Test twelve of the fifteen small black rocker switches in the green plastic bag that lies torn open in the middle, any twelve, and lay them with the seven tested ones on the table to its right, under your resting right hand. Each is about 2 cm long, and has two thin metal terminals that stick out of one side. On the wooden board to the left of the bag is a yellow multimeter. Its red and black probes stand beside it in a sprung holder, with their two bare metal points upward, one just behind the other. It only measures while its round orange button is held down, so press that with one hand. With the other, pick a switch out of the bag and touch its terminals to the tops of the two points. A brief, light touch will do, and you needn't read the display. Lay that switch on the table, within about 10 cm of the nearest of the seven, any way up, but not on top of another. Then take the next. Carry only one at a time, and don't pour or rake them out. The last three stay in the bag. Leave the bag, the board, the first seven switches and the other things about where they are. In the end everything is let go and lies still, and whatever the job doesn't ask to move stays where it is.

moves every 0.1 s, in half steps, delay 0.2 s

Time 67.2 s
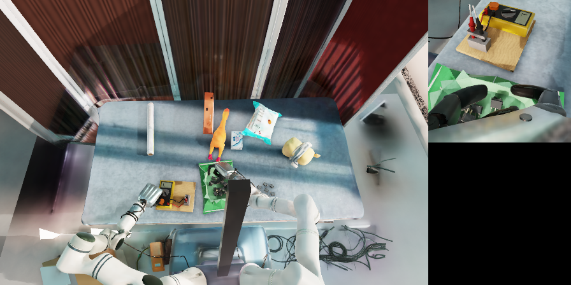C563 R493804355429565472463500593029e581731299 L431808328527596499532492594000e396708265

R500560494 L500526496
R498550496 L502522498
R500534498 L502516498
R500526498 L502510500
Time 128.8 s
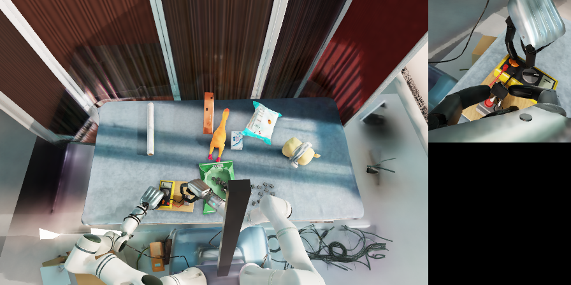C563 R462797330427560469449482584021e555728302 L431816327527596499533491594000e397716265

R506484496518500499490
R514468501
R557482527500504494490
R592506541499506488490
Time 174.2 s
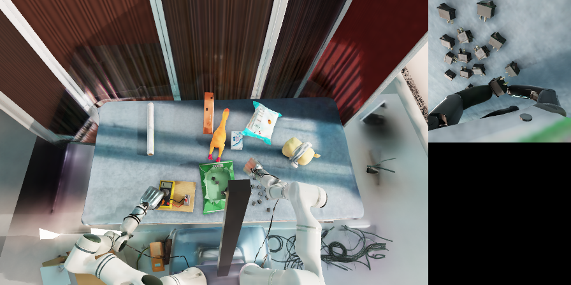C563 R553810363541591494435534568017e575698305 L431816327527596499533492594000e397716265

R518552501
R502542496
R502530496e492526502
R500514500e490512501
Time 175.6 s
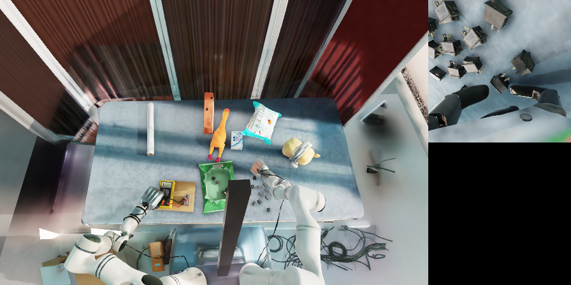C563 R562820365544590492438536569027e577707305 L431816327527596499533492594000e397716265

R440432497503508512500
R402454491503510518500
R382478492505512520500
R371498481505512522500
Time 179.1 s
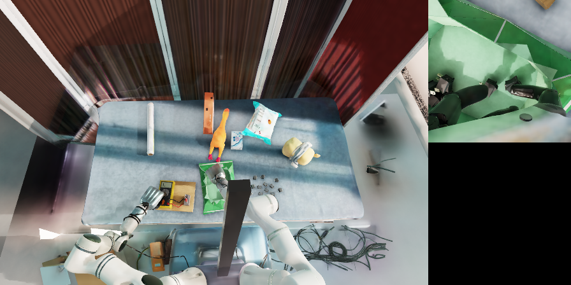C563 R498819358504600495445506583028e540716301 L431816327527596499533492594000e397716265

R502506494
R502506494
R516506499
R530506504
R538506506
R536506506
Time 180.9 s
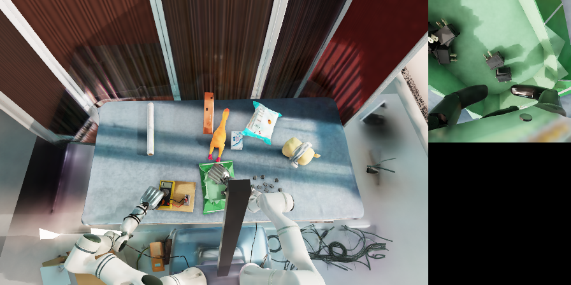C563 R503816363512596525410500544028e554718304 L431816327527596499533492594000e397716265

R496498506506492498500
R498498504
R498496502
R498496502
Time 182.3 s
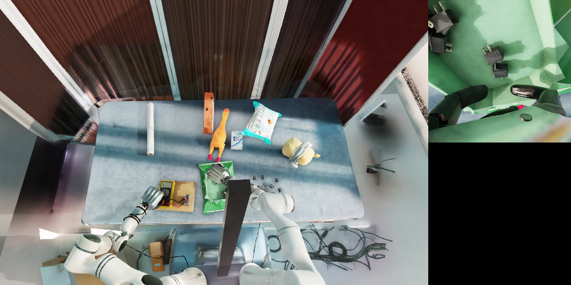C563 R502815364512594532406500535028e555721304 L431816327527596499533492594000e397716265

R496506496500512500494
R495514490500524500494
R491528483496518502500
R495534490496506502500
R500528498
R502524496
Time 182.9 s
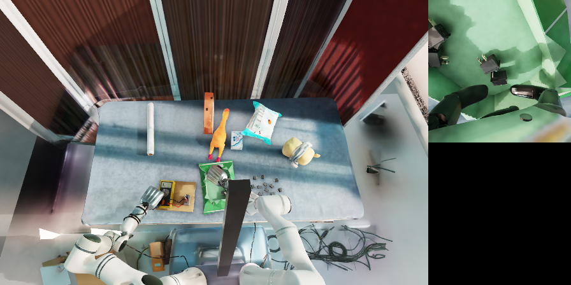C563 R501818363515594531410500544027e553723303 L431816327527596499533492594000e397716265

R500516496
R502508496
R502504496
R502504498
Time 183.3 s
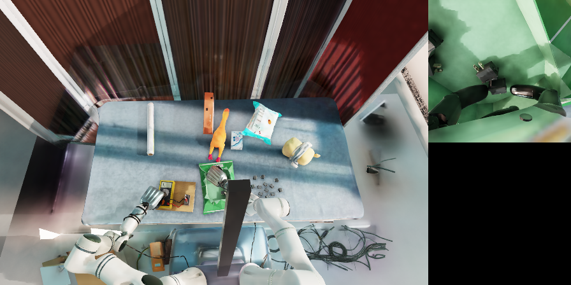C563 R501822363515594531410500544027e552726302 L431816327527596499533492594000e397716265

hold
hold
R500504496
R500502496
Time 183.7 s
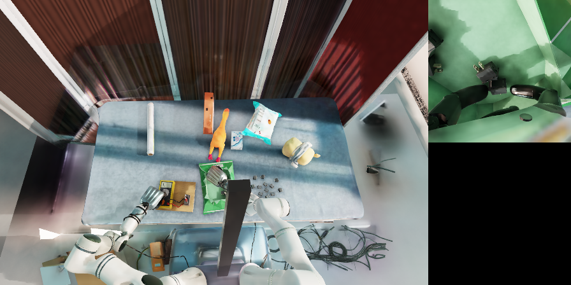C563 R501822363516594531410500544027e552726302 L431816327527596499533492594000e397716265

R500502498500500500475
R500500500500500500475
R500500502500500500486
R500500500500500500486
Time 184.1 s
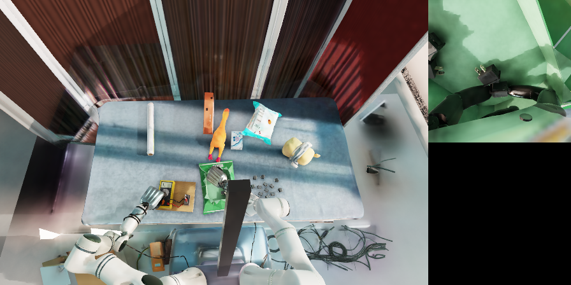C563 R501822363516594531410501544018e552726302 L431816327527596499533492594000e397716265

R500476500500500500486
R498454498
R480430495487512521490
R467426482470524540490
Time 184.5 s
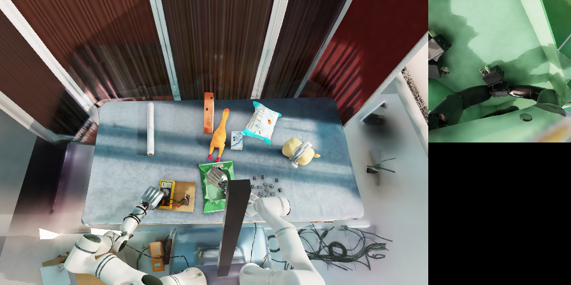C563 R502820362516594530410502544018e553724303 L431816327527596499533492594000e397716265

R456440470463530548490
R450454463461532550490
R450468457459532552490
R454466464461532550490
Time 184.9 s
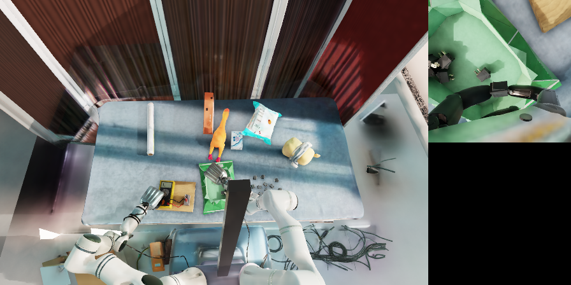C563 R495808356493599508420489560018e557715305 L431816327527596499533492594000e397716265

R456468466461532550490
R456470466459532552490
R456472464459532552490
R452474459459530550490
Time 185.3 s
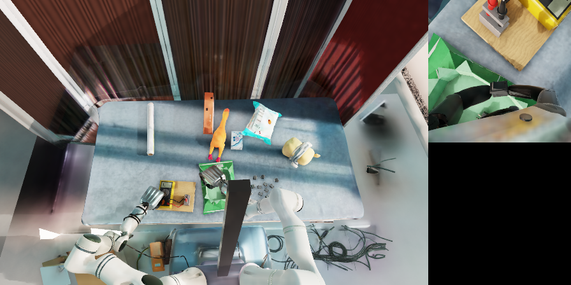C563 R485802348456589486442484580018e562717305 L431816327527596499533492594000e397716265

R450472457459532550490
R450470457459532550490
R452472457461528548490
R456472462466526542490
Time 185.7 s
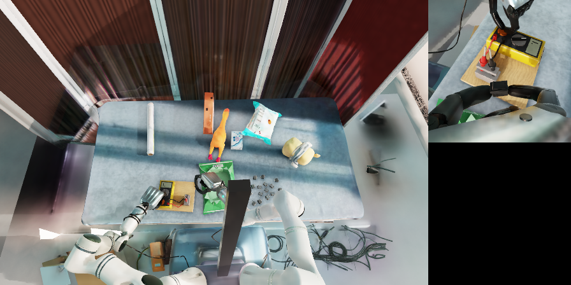C563 R475797340424561477466493594017e565725303 L431816327527596499533492594000e397716265

R462478466472522535490
R466484470476518529490
R475492481485512519490
R483496485491508512490
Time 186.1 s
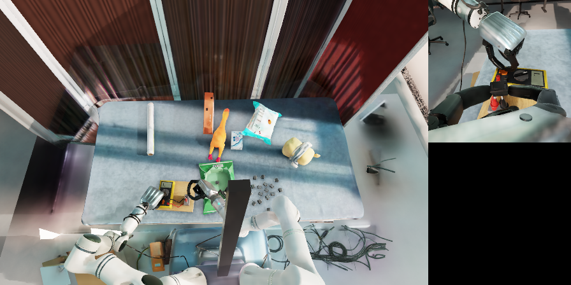C563 R467792332407532481482508598017e565735300 L431816327527596499533492594000e397716265

R492498496496504506490
hold
R500498504
hold
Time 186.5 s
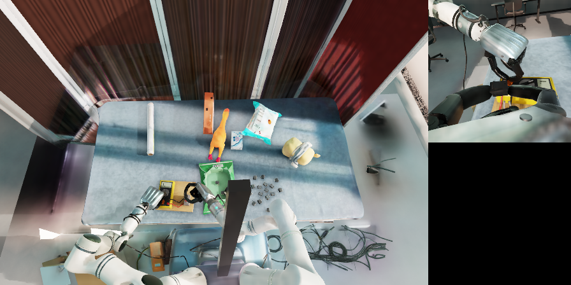C563 R464792329405525483486513598017e563739297 L431816327527596499533492594000e397716265

R500498504
hold
hold
hold
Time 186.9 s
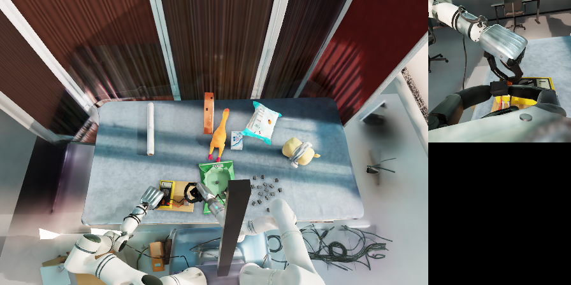C563 R464792329404524483486513598017e563739297 L431816327527596499533492594000e397716265

hold
R500506500498500502490
R498512500494500504490
R498518498
R498518496
R500516496e488498501
R498516494e486494503
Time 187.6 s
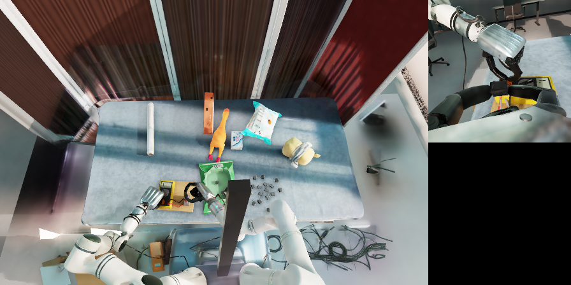C563 R464794330404522483486515598017e563739297 L431816327527596499533492594000e397716265

R498512496
R500508498
R498506496
R496504494
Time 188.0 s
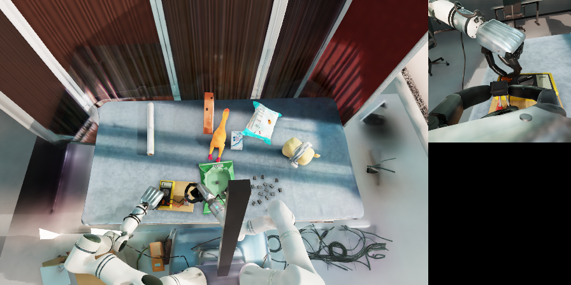C563 R464796330404522483486516598017e562739297 L431816327527596499533492594000e397716265

R498504494
R498502496
R498502496
R498502496
R498502496
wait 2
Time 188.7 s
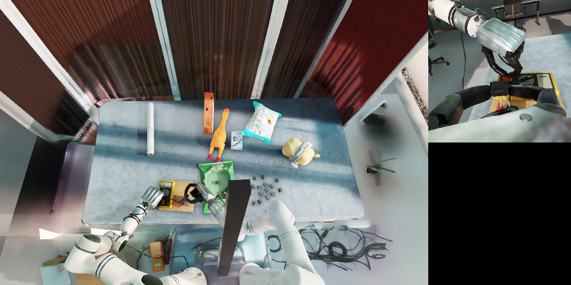C563 R464796330404522483486516598017e561739297 L431816327527596499533492594000e397716265

hold
R500500500494500500490
R500500500486500501490
R500496504504500500490
R502496504526502499490
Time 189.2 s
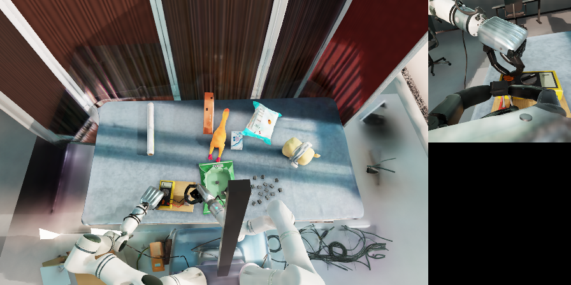C563 R464797329404522482486519597017e561739297 L431816327527596499533492594000e397716265

R510482503522500495490
R520466505508500492490e507464520
R564478531507500480490e532438534
R602504543512496467490
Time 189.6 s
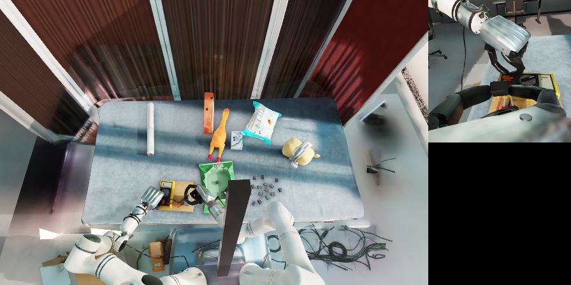C563 R464795328405525483485510598017e562739297 L431816327527596499533492594000e397716265

R623520555512498459490
R625522551512496457490
R626524549513496453490
R625524551515494449490
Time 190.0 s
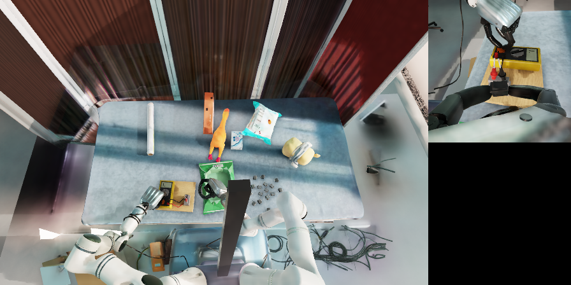C563 R484796336414549483484506599017e570725303 L431816327527596499533492594000e397716265

R622522549515494447490
R622520549517494445490
R620520546515494445490
R622522547515494445490
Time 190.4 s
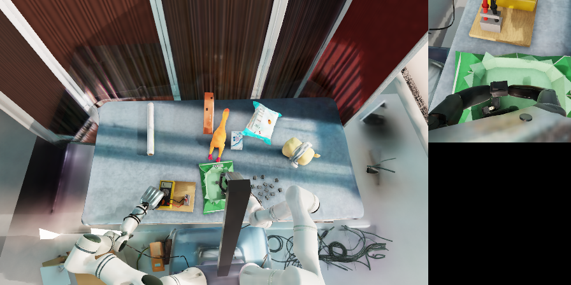C563 R509801345440579486480502598017e574712305 L431816327527596499533492594000e397716265

R622522549517494445490
R622522549517494447490
R620520548515494449490e498504500
R620522544513496451490
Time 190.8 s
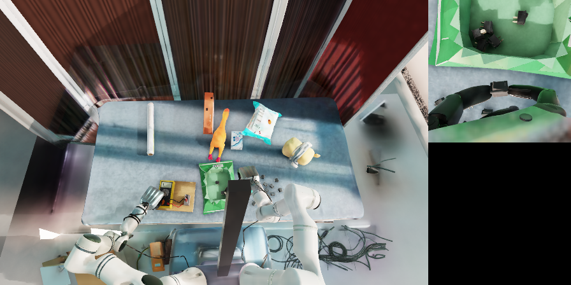C563 R534806354477597494475500597017e572706306 L431816327527596499533492594000e397716265

R612526540512498459490
R606526536510496464490
R589530529508496470490
R575534524507498474490
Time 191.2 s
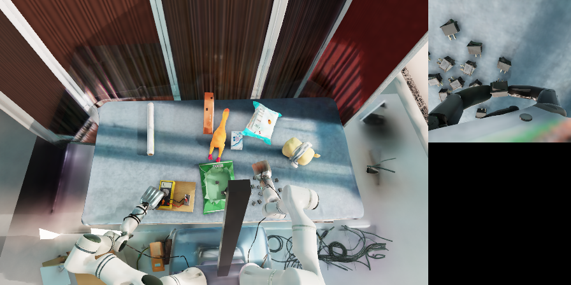C563 R557811363510599503472500596017e571709306 L431816327527596499533492594000e397716265

R542546510503498484490
R518550503500498492490
R504542498
R502530498
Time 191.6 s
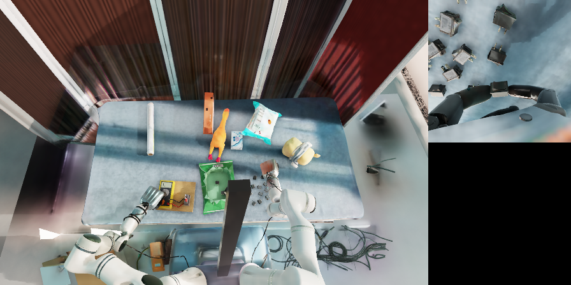C563 R569818368525596508470500595017e572717305 L431816327527596499533492594000e397716265

R502514500
R500506498
hold
hold
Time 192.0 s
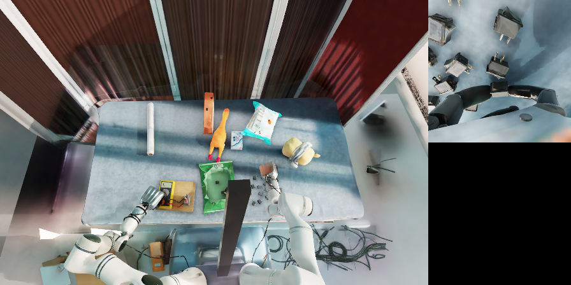C563 R569823367526596508469501595017e571722304 L431816327527596499533492594000e397716265

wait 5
R500500500500500500519
R500498500500500500519
R500476500500500500515
R500452500500500500505
R462434502501508512500
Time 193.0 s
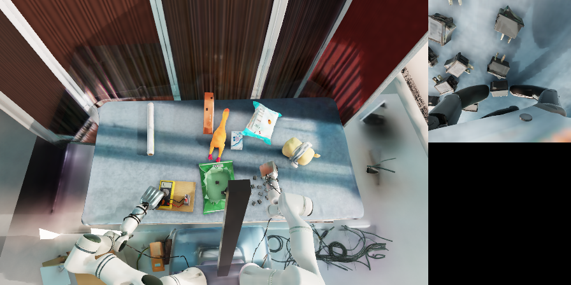C563 R570823367526596507469501595026e571721304 L431816327527596499533492594000e397716265

R422432494501516526500
R383458486498520538500
R369482483498522542500
R359496475496522546500
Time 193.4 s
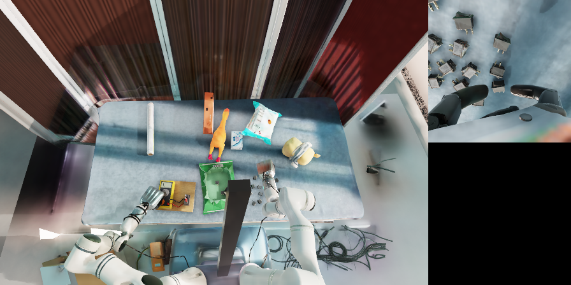C563 R560812365515599505477498597027e569712306 L431816327527596499533492594000e397716265

R357500470495524548500
R359498475495526548500
R357498474495524548500
R369496477496520540500
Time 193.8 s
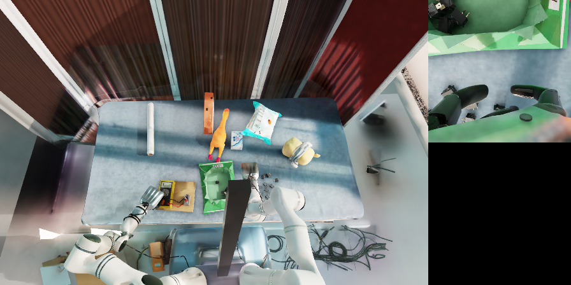C563 R532810361482598503495496600027e561714306 L431816327527596499533492594000e397716265

R381498476496518534500
R405508481499514526500e461546482
R427522482499510520500e467548478
R460528490497506512500
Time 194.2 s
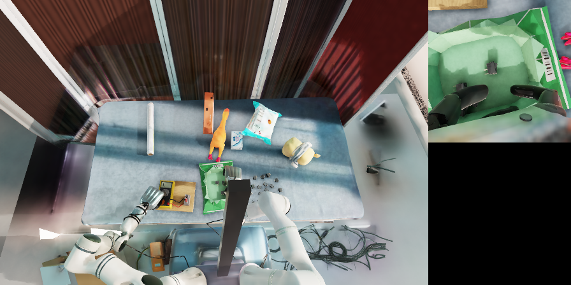C563 R507810357457590506510498599028e552721303 L431816327527596499533492594000e397716265

R480528493
R492516498
R496506498
hold
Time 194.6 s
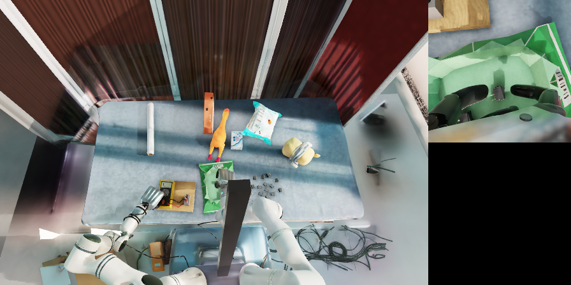C563 R500815355451587507514500599028e547728300 L431816327527596499533492594000e397716265

hold
R500518500500500500492
R500536500500500500492
R500538494
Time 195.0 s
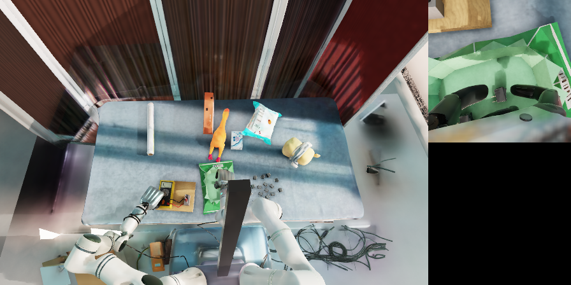C563 R499816355451587507514500599028e547729300 L431816327527596499533492594000e397716265

R498530496
R498514500
R498506496
hold
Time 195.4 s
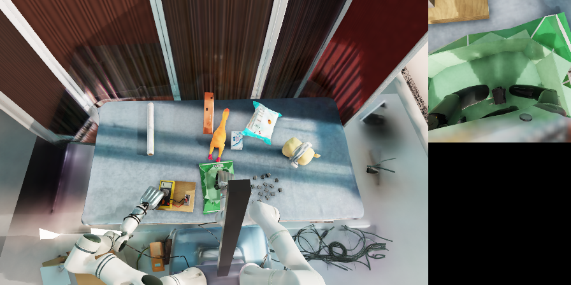C563 R499822355451587507514500599025e546733297 L431816327527596499532492594000e397716265

hold
hold
R500502500500500500477
R500502500500500500477
R500500500500500500488
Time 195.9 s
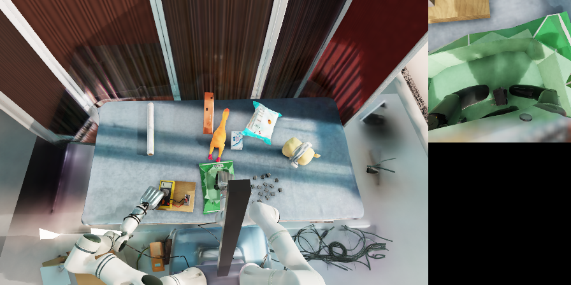C563 R499822355451587507514500599020e545734297 L431816327527596499532492594000e397716265

R500500500500500500488
R500480500500500500488
R500458500
R478430491506478504490
R457418478508456508490
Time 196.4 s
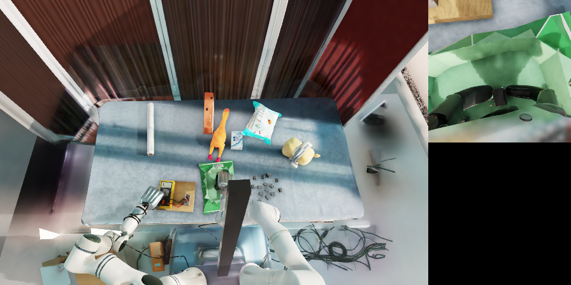C563 R499820354451587506514501599016e547731298 L431816327527596499532492594000e397716265

R444432467510440509490
R436448463509436511490
R432460452507432510490
R434462456509432511490
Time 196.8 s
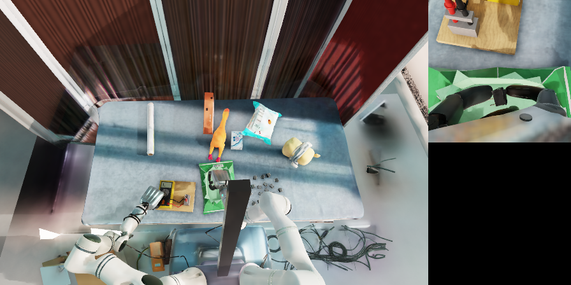C563 R490807349445583493482496598016e554721304 L431816327527596499532492594000e397716265

R438462459512432509490
R438464457512432507490
R440466461512440507490
R444468463512446507490
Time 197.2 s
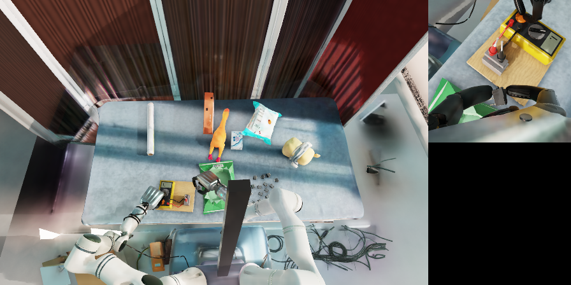C563 R475798339446579470439488578016e561717305 L431816327527596499532492594000e397716265

R450476467510456505490
R456484470512462501490
R465492476508474500490
R475498483506482500490
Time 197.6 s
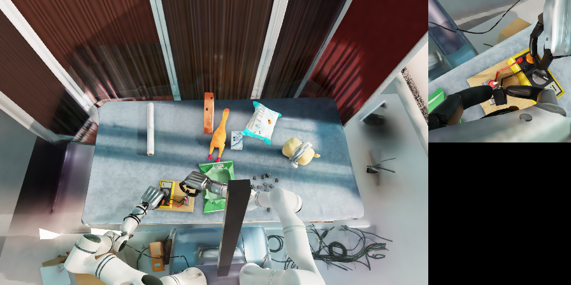C563 R464792332454577457418481553016e561717305 L431816327527596499532492594000e397716265

R489502489504492500490
R494500496
hold
R498496502
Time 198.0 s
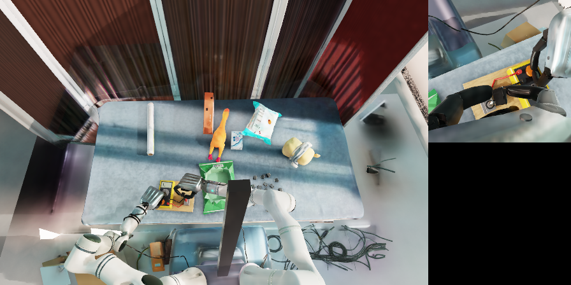C563 R460792329459579455412479543016e556717305 L431816327527596499532492594000e397716265

R498496502
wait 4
R500506500492498504490
R500514500484496505490
R502524496494494502490
R500522492
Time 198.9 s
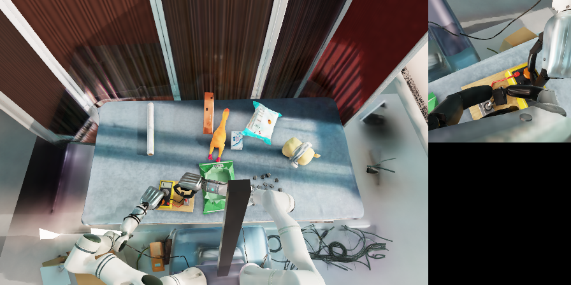C563 R460792330456575451413479545016e555718304 L431816327527596499532492594000e397716265

R500518494
R504518498
R502514496
R502510496
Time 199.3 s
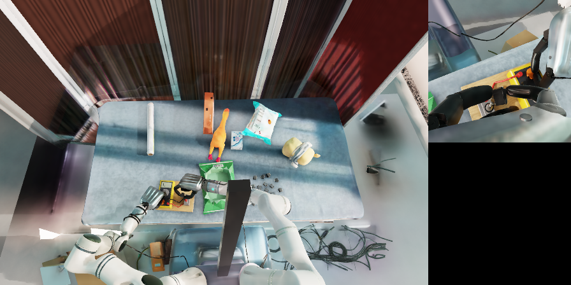C563 R460795329457574449413479544016e553722303 L431816327527596499532492594000e397716265

R502508496
R502506496
R502506496
R502504496
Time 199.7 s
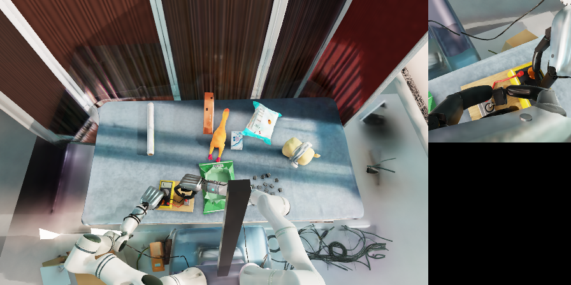C563 R460796329457575449413479543016e552724303 L431816327527596499532492594000e397716265

R502504498
R502504498
hold
hold
hold
